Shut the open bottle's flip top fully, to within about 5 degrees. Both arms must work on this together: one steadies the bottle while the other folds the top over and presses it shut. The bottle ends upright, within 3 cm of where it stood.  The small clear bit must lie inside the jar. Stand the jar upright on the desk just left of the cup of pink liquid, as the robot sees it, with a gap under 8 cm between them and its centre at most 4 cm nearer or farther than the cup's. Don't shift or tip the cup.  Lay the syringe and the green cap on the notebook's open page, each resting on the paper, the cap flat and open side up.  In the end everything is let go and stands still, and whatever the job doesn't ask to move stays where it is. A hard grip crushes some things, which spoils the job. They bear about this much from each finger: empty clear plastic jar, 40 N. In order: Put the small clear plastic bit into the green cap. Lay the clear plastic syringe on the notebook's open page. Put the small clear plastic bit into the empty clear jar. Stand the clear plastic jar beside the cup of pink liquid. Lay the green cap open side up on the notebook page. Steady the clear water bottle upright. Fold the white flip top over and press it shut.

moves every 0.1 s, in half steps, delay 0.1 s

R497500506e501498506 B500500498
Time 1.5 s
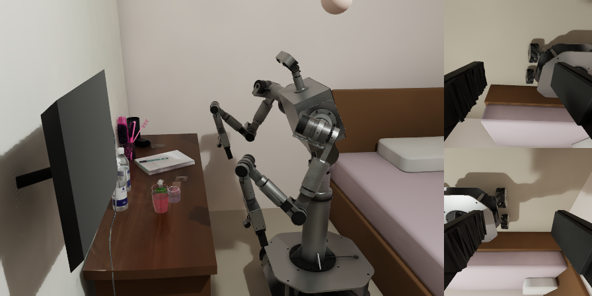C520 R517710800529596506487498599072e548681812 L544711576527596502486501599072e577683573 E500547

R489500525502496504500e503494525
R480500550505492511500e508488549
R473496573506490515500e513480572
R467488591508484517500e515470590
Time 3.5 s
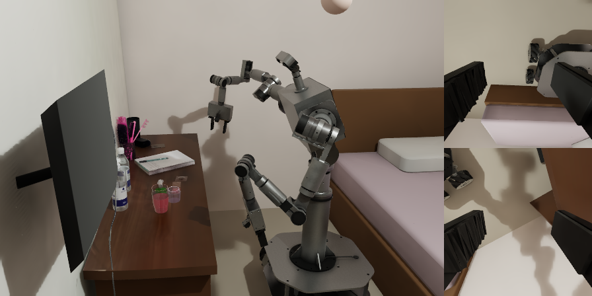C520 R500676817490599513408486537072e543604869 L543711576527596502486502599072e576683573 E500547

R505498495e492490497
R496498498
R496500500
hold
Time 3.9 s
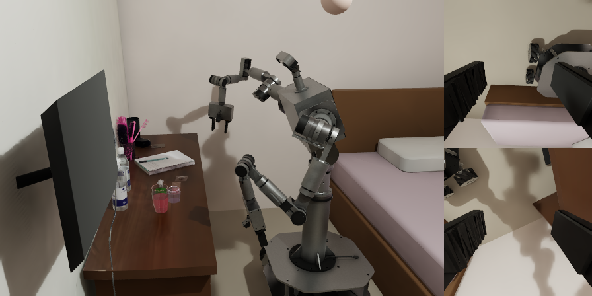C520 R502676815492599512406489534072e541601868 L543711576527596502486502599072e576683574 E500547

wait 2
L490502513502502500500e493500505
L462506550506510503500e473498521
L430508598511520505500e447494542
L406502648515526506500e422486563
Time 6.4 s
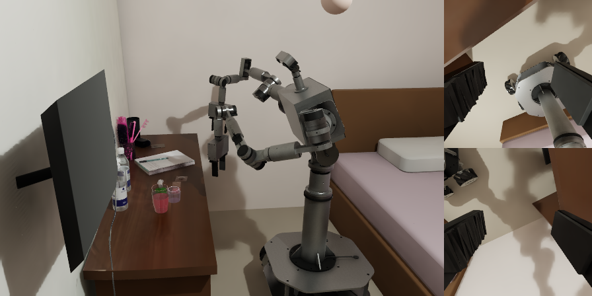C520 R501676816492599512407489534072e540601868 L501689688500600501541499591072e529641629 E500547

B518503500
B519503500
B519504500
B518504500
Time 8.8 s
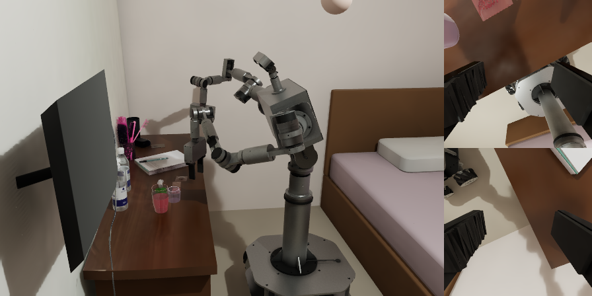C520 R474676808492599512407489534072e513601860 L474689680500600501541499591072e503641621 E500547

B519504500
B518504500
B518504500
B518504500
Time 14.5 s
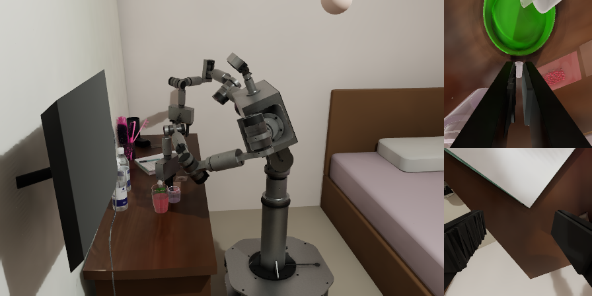C520 R444676799492599512407489534072e484601851 L443705670500600500544500590007e471641606 E500547

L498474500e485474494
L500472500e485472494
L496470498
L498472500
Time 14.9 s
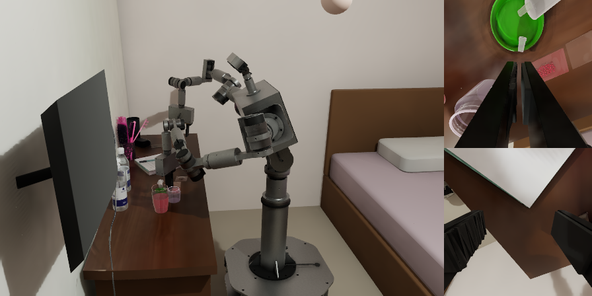C520 R444676799492599512407489534072e484601851 L443699670501600500544500590004e469637606 E500547

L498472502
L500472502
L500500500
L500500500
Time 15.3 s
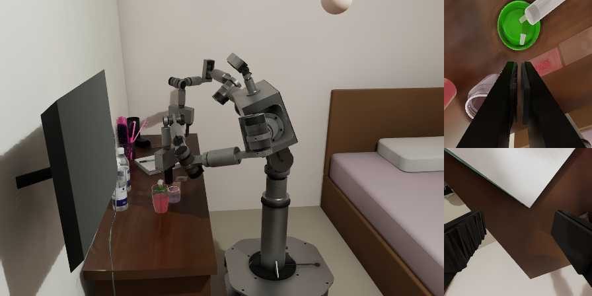C520 R444676799492599512407489534072e484601851 L442695671500600500544499590004e468634606 E500547

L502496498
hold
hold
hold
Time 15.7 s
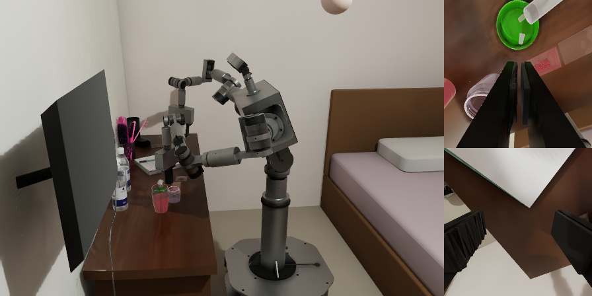C520 R445676799492599512407489534072e484601851 L443695671500600500544500590004e467634605 E500547

L497494496e493492491
L496482483502498504500e480476467
L500474466503496504500e467460438
L511478445502496502500e463450421
L520490436496494498500e471452426
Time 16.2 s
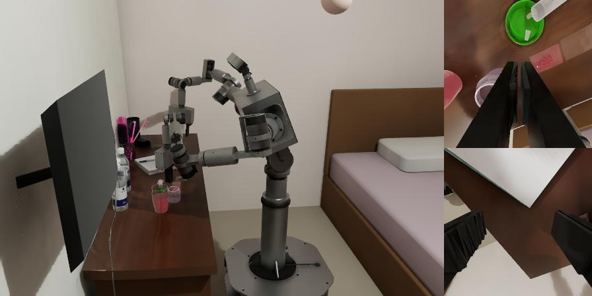C520 R445676799492599512407489534072e484601851 L444691666499600502542498591004e463629598 E500547

L518498448494496497500e484468450
L505500476e493488477
L498500496
hold
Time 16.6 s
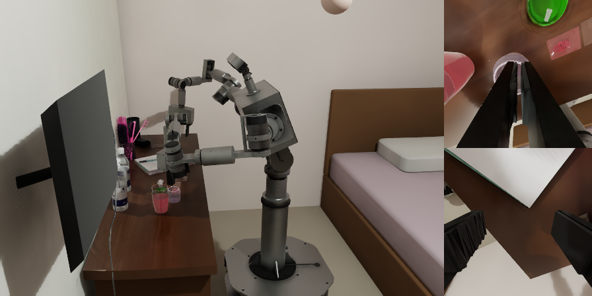C520 R445676799492599512407489534072e484600851 L446690658500600500540500592004e460623589 E500547

hold
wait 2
R492496499e498496498
R472488495502498504500e485478490
R448478484503492506500e466452478
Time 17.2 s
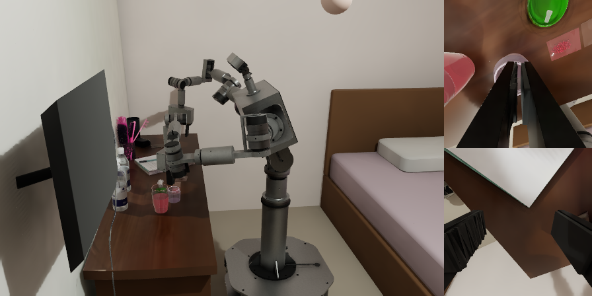C520 R443675799492599512407488534072e482599850 L446690658500600500540500592004e460623589 E500547

R427474469505488507500e444434461
R410474443503484508500e424426441
R400480406499478508500e407432419
R403498364496472504500e391448395
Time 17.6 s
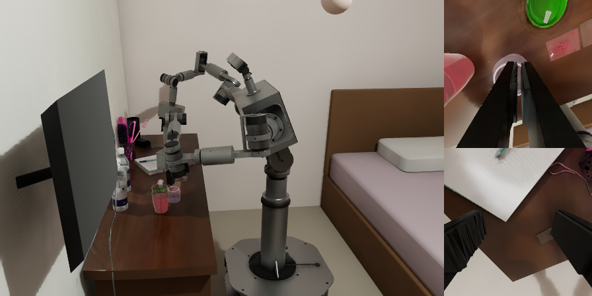C520 R426670789484598512405481524072e470587841 L446690659500600500540500592004e459623589 E500547

R422524326492466499500e384472374
R449550293484464496500e387502360
R485570269479466490500e398534355
R521584265476468483500e412560355
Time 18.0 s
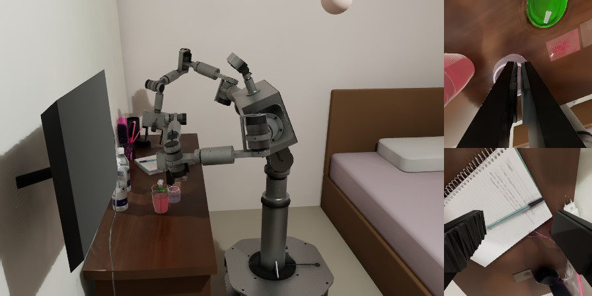C520 R411677744484599495401484500072e447584812 L446690659500600500540500592004e459623589 E500547

R553590273472472481500e433578365
R572586299472480479500e455584384
R578572334476484479500e473580404
R567552379482490484500e486566430
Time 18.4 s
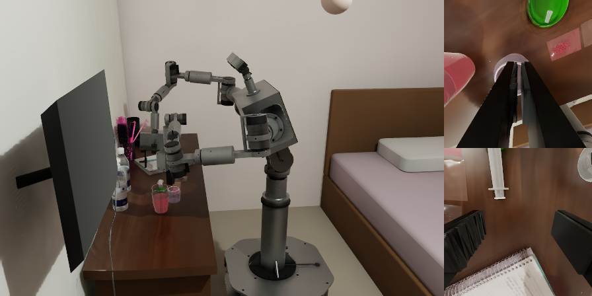C520 R423693700500596474401496486072e435597788 L446690658500600500540500592004e460623589 E500547

R545530429489496491500e495542459
R519514474e498516484
R504504497
hold
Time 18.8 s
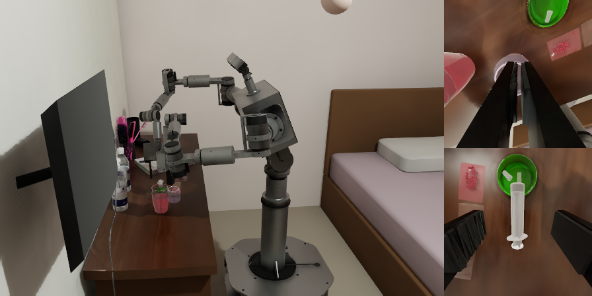C520 R429697691504595469401499484072e434604781 L446690658500600500540500592004e460623589 E500547

hold
hold
R503508492502500498467
R504516484502500498467
R506524487500500500489
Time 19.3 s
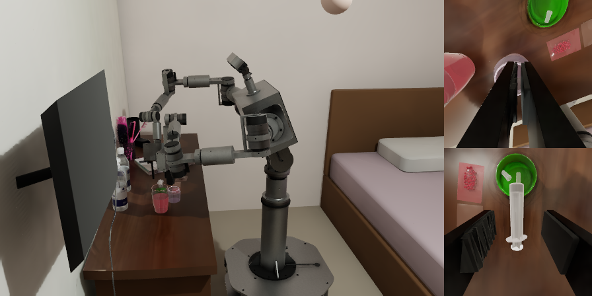C520 R429698690505595470401500484046e434605780 L446690658500600500540500592004e460623589 E500547

R503528494
R502528498
R502526498
R502524498
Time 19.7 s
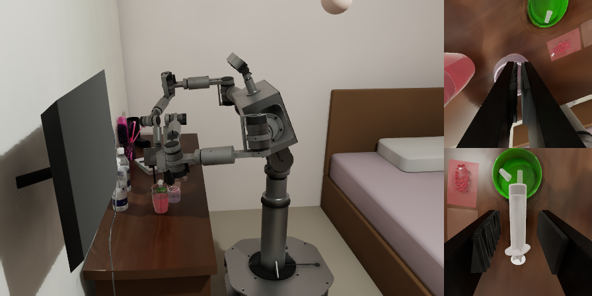C520 R429704689505595469401500484040e434608778 L446690658500600500540500592004e460623589 E500547

R502518498
R502512500
R502508500
R500504500500500500471
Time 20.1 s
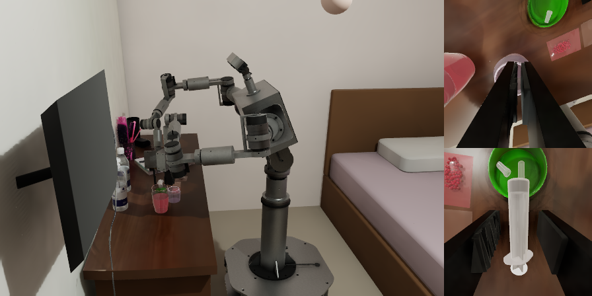C520 R429706688505595469401500484040e434610777 L446690658500600500540500592004e460623589 E500547

R500502500500500500471
R500500500500500500490
R500500500500500498493
R500500500500500500494
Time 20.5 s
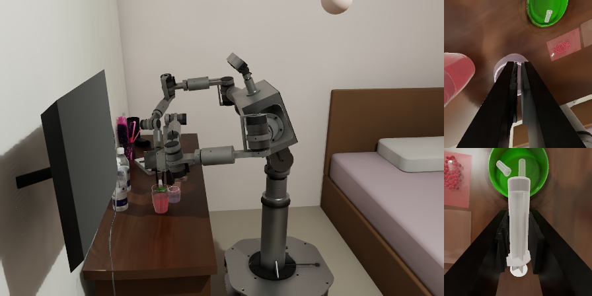C520 R429707688505595469401500484018e434610777 L446690658500600500540500592004e460623589 E500547

R500502500500500500494
R500494500
R500484500500500500504
R500476500500500500490
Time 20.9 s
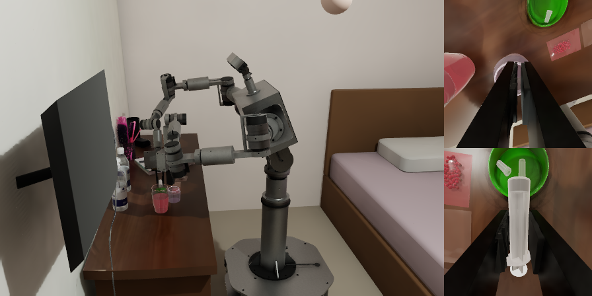C520 R429706689505595470401500484018e434609777 L446690658500600500540500592004e460623589 E500547

R500472500500500500504
R498472500
R498472500
R500476498
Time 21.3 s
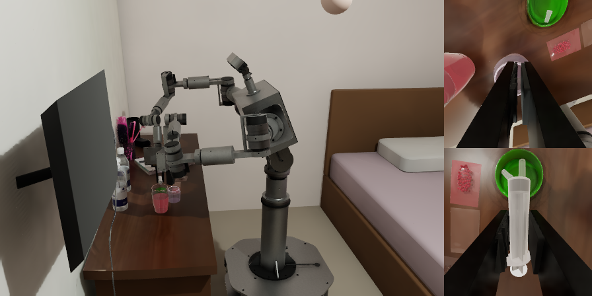C520 R429701689505595470401500484018e434607778 L446690658500600500540500592004e460623589 E500547

R500488498
hold
hold
hold
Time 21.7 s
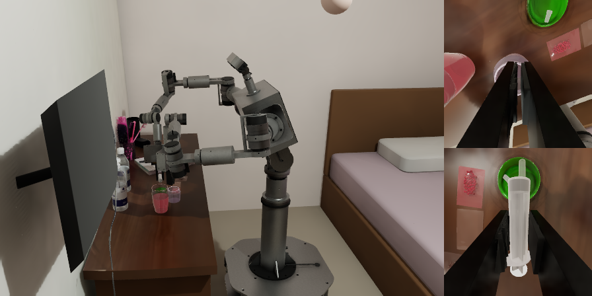C520 R429699689505595470401500484018e434605778 L446690658500600500540500592004e460623589 E500547

R495500507500504500500e500498504
R485498524504512500500e500490514
R474498549506522501500e501480526
R463496570508530501500e503470543
R457492592510538501500e508464553
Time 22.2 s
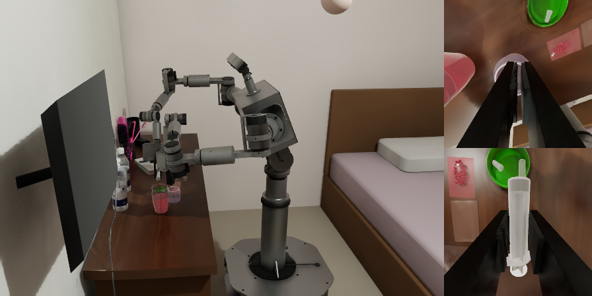C520 R426698696501596472400500496018e434602783 L446690658500600500540500592004e460623589 E500547

R457490604510546501500e513460562
R462490616510550501500e518458569
R467490621508554499500e522458571
R476490620506556499500e528462572
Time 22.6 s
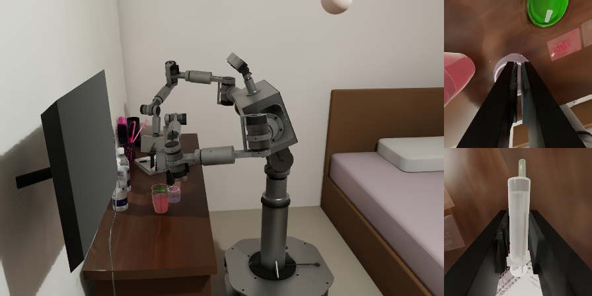C520 R418696718493598481405499531018e437594796 L446690658500600500540500592004e460623589 E500547

R486490613506554499500e530468570
R496492604504550498500e531472564
R501496591500544498500e531478558
R505498573500538498500e529484548
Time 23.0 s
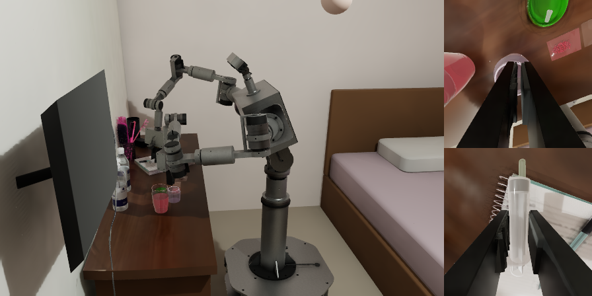C520 R415695743488599488427499568018e443587810 L446690658500600500540500592004e460623589 E500547

R508498553500528498500e520490535
R506500531500516498500e514494520
R501500512500506500500e505498507
hold
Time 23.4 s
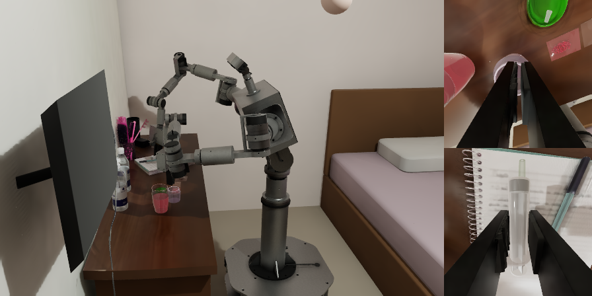C520 R416695751487599490437500578018e447585816 L446690658500600500540500592004e460623589 E500547

hold
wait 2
R502512500
R502526498
R502530500
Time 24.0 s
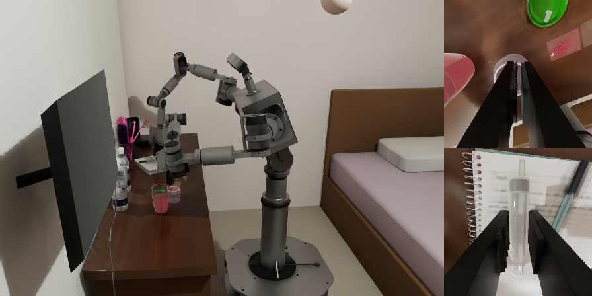C520 R416696750487599490437500578018e447585816 L446690658500600500540500592004e460623589 E500547

R502530500
R502526500
R502518500
R502514500
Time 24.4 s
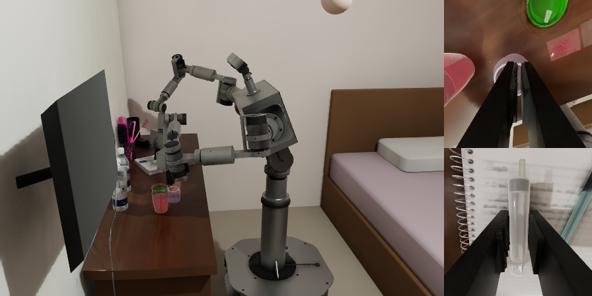C520 R417701750487599490437500578018e445587814 L446690658500600500540500592004e460623589 E500547

R500508500500500498514
R500502500500500498513
hold
hold
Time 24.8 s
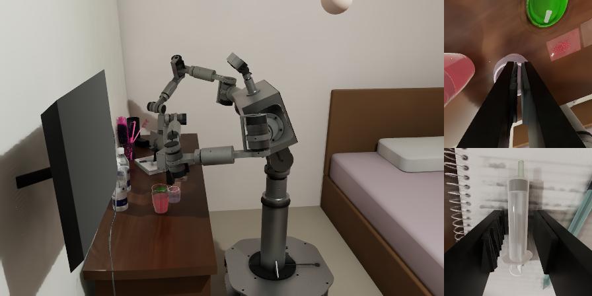C520 R417703750488599490438500578031e445588814 L446690658500600500540500592004e460623589 E500547

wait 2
R500488502
R500476502
R500480498
R500480498500500500540
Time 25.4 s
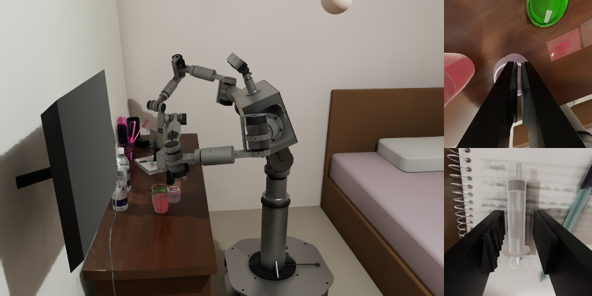C520 R417700751488599490438500578031e445587814 L446690658500600500540500592004e460623589 E500547

R500474500500500500540
R498480500500500500517
R498480500
R500476500
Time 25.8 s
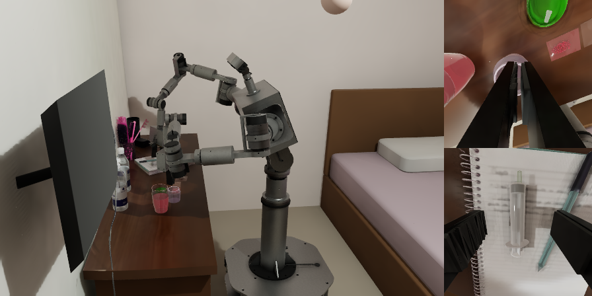C520 R417696751488599491438500578071e447585816 L446690658500600500540500592004e460623589 E500547

R498472498
R498472498
R500472500
R500478500
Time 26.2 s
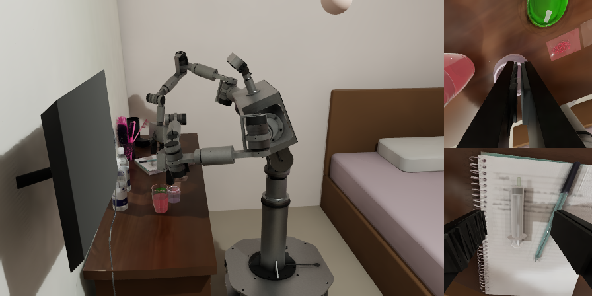C520 R417689751488599491438500578071e448583817 L446690658500600500540500592004e460623589 E500547

R498490498
hold
hold
hold
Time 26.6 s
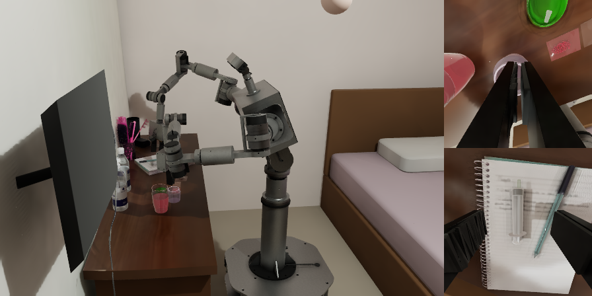C520 R417688751488599490438500578071e448583818 L446690658500600500540500592004e460623589 E500547

L493502509502490500514
L486504518502482500514
L484506520500480500505
L490504513500488500500
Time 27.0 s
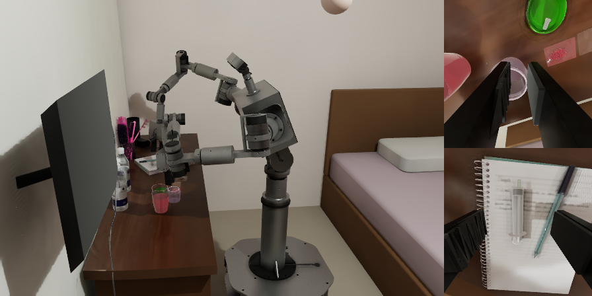C520 R417688751488599490438500578071e448583818 L444690661501600501532499595018e460623591 E500547

L488502513500488500500
L484504518500482500500
L483504522500482500500
L490504513500488500500
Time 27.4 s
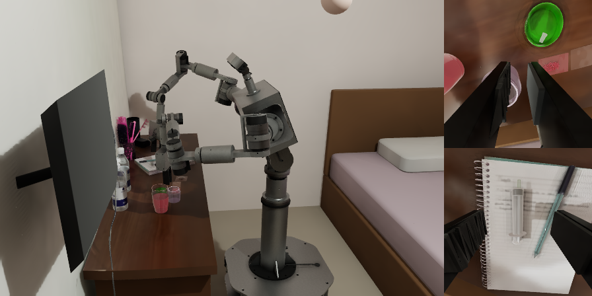C520 R417688751488599490438500578071e448583818 L441691664501600501519499598018e461622596 E500547

L490506513500488500500
L484508518500484498500
L483508522500484500500
L490506515500490500500
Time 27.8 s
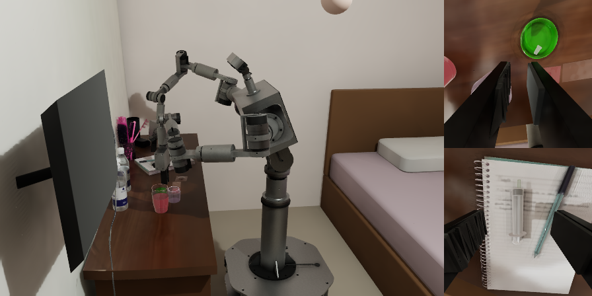C520 R417688751488599490438500578071e448583818 L438692667501600501510499600018e462622600 E500547

L490510513500492500500
L488516515500490500500
L488516515500492500500
L488514513500494500500
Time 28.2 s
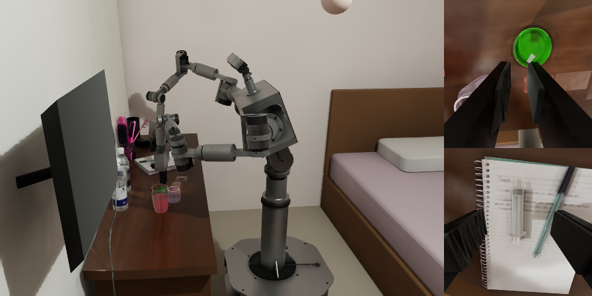C520 R417688751488599490438500578071e448583818 L436695670501600501503499600018e463622604 E500547

L491512511500494500500
L495514509
L495514505
L495514505
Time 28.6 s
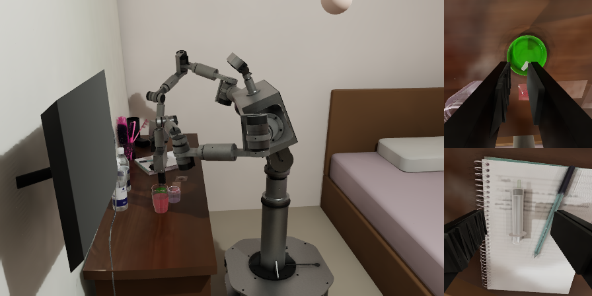C520 R417688751488599490438500578071e448583818 L434697673500600501499499600018e465623608 E500547

L495514505
L497512506
L498510504
L498508504
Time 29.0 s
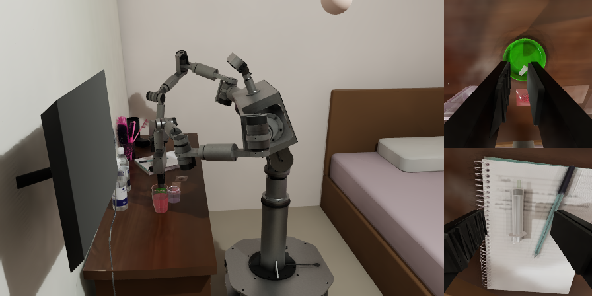C520 R417688751488599490438500578071e448583818 L433700674500600501499499600018e466624610 E500547

L498508504
L498508504
L498508502e499490506
L500506502e500488504
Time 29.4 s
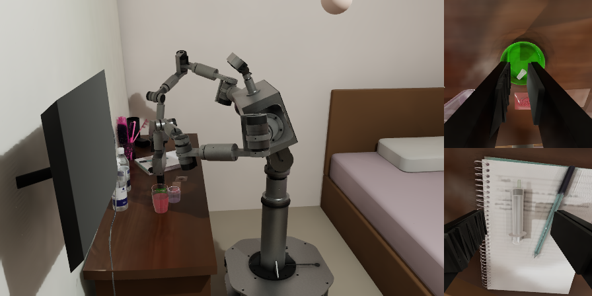C520 R417688751488599490438500578071e448583818 L432702675500600501499499600018e466624611 E500547

L496504500
L498506502
L498506502
L498504502
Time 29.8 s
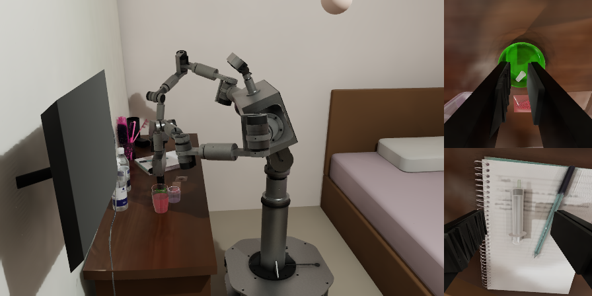C520 R417688751488599490438500578071e448583818 L432703675500600501499499600018e467623612 E500547

L498504502
L500504502
L500504502
L500506502
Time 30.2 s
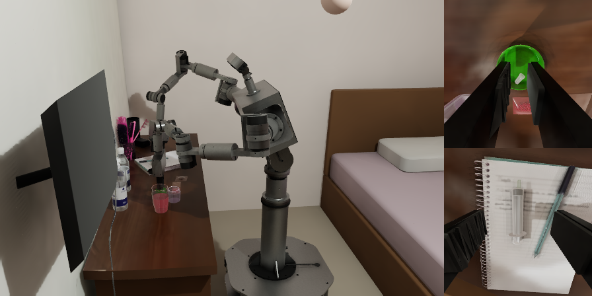C520 R417688751488599490438500578071e448583818 L431703675500600501499499600018e467623613 E500547

L500506502
L498504502
L498504502e501490506
L500504502e499490506
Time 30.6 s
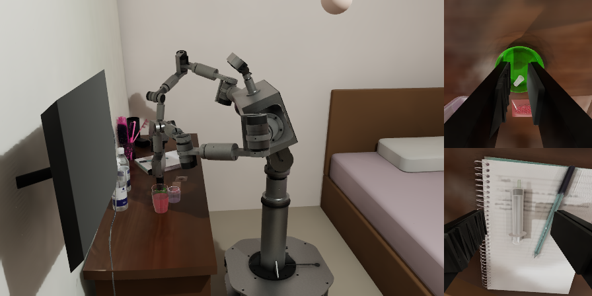C520 R417688751488599490438500578071e448583818 L431705676500600501499499600018e468623614 E500547

hold
hold
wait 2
L498504498
L498506498
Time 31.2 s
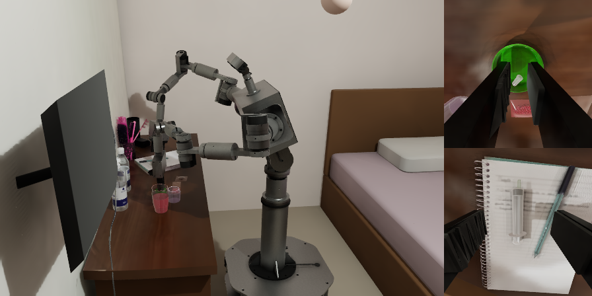C520 R417688751488599490438500578071e448583818 L431705676501600501499499600018e468622614 E500547

L498504500
L500506500
L500506500
L500506500
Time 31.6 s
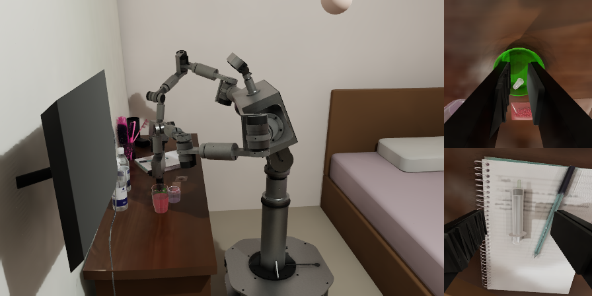C520 R417688751488599490438500578071e448583818 L431706676500600501499499600018e468623614 E500547

L500506500
L502506500
L500504500
L500506500
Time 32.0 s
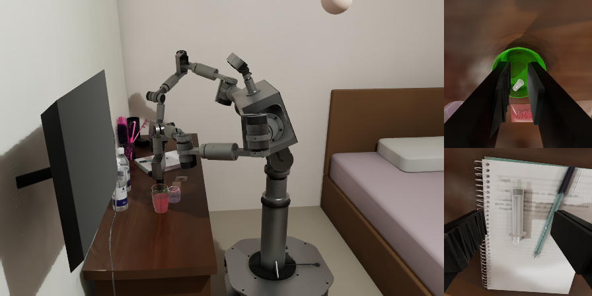C520 R417688751488599490438500578071e448583818 L431707676500600501499499600018e468623615 E500547

L500504500
L502504500e498490502
L502504500e498490502
L498504498
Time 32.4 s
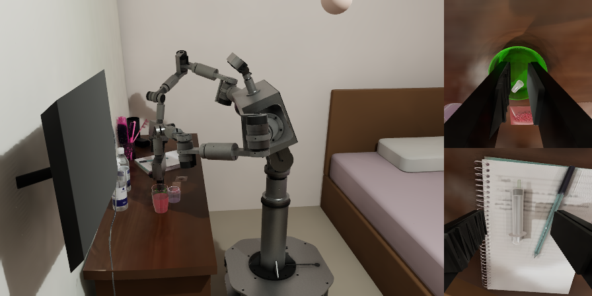C520 R417688751488599490438500578071e448583818 L431708676501600501499499600018e468623615 E500547

L500504498
L502504500
L500504500
hold
